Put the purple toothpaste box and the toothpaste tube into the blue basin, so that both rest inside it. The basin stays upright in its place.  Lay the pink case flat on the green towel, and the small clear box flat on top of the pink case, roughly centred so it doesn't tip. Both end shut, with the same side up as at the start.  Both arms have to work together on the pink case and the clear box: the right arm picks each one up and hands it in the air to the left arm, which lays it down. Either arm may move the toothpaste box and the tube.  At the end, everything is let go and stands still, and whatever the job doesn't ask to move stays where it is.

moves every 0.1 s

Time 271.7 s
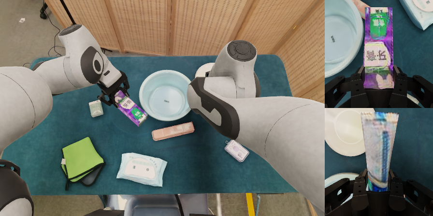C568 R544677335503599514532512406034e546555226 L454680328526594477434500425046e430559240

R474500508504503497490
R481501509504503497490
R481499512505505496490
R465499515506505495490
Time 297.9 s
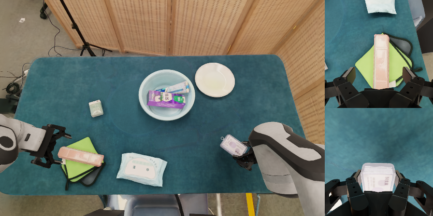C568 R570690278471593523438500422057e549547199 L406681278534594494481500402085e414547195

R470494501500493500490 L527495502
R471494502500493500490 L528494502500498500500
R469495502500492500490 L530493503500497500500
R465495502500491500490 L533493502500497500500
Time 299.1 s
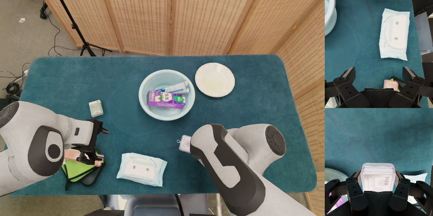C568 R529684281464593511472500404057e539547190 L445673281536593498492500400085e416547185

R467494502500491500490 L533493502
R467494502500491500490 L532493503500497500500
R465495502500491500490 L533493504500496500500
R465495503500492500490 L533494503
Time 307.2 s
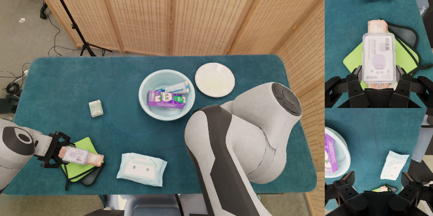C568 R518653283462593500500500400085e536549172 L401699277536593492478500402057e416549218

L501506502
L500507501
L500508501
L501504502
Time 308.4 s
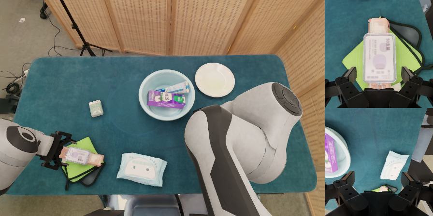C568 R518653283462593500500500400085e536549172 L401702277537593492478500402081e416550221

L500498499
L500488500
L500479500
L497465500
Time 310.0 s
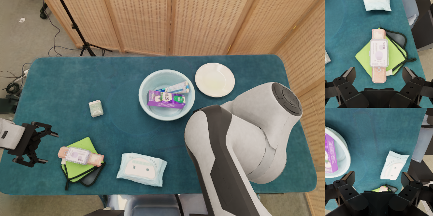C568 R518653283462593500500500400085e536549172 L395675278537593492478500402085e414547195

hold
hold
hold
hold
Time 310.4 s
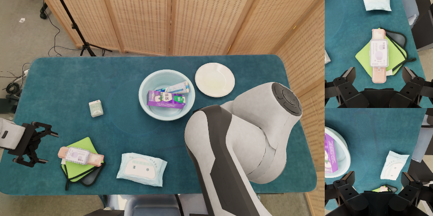C568 R518653283462593500500500400085e536549172 L395675278537593492478500402085e414547195

hold
hold
hold
hold
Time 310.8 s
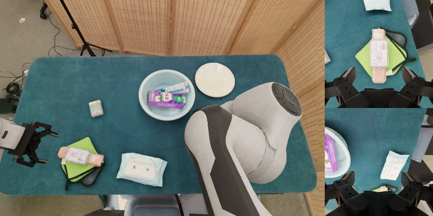C568 R518653283462593500500500400085e536549172 L395675278537593492478500402085e414547195

done
